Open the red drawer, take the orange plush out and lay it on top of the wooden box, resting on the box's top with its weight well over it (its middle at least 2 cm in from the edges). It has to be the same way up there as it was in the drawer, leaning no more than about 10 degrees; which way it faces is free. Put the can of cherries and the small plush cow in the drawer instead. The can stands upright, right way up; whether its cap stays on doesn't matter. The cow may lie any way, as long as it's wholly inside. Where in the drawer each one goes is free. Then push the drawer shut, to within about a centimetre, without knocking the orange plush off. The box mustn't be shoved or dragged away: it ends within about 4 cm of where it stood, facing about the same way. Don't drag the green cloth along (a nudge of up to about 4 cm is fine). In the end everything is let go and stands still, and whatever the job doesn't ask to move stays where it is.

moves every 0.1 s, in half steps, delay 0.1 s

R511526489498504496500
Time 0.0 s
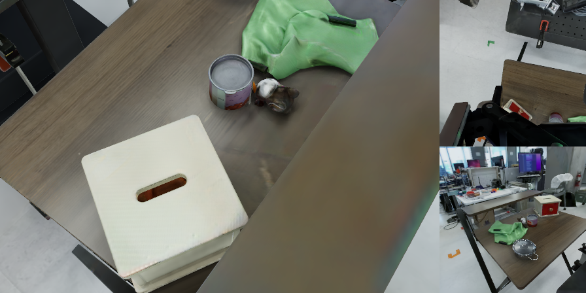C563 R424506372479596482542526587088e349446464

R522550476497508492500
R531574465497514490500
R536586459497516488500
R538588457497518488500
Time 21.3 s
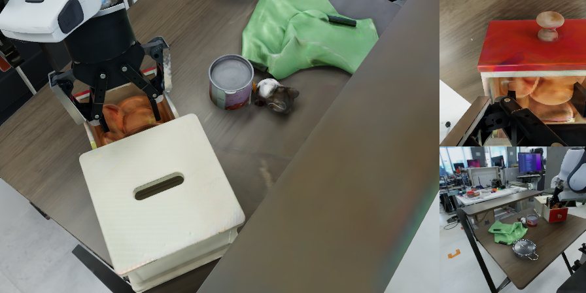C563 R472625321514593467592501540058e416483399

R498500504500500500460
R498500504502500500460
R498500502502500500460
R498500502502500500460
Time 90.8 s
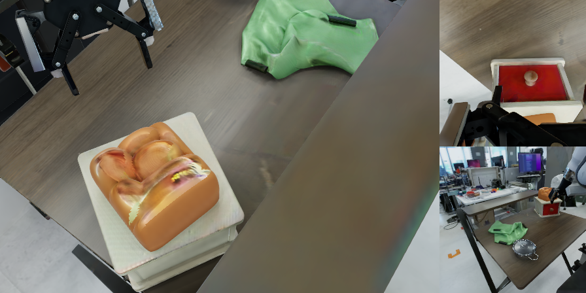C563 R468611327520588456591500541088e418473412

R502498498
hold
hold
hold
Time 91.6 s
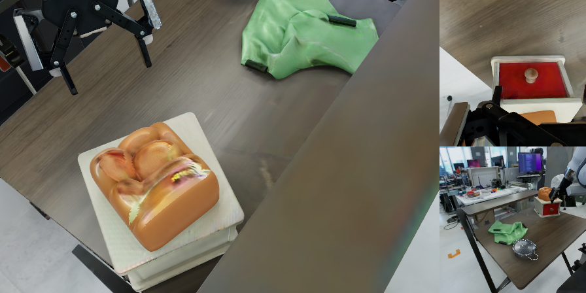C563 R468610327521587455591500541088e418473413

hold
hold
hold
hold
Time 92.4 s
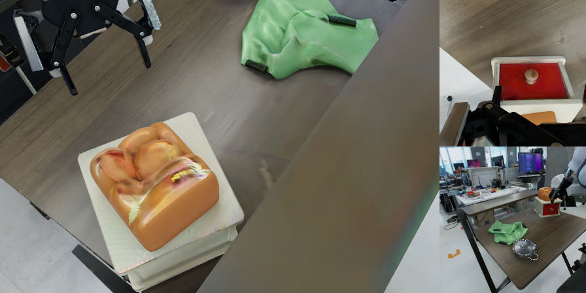C563 R468610327521587455591500542088e418473412

hold
hold
hold
hold
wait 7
done
